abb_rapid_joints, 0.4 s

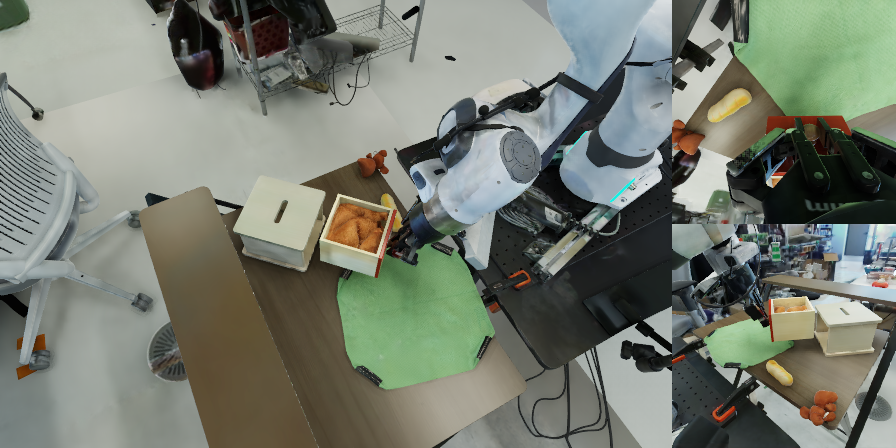R joints 5 16 -7 -141 -70 169 107, 506 3 98, 29 -22 -93, 65 76 3, 24. Camera 762 309 842, -19 -47 -86, -92 39 0
MoveAbsJ [4.7,16.0,-7.5,-141.4,-70.5,168.6,107.4], vmax, fine, tool0;
g_MoveTo 24.3;

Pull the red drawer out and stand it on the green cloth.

MoveAbsJ [4.4,12.8,-6.6,-143.2,-67.1,166.4,103.2], vmax, fine, tool0;
g_MoveTo 0.0;
